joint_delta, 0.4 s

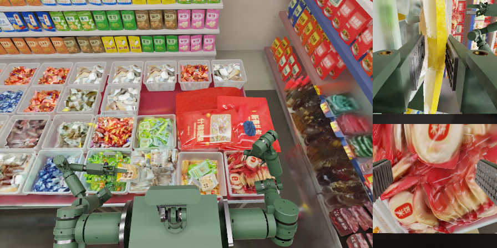R joints 143 -76 69 103 41 -142 -117, 383 -455 216, 5 -2 -100, -43 -90 0, 82. L joints -111 -85 52 -81 -71 132 -1, 352 332 179, -4 -97 -24, -1 -24 97, 20. Camera -114 -35 1403, 55 -1 -83, -3 -100 0

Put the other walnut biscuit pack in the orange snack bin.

R500500500500500500500503 L456443519361485560358496
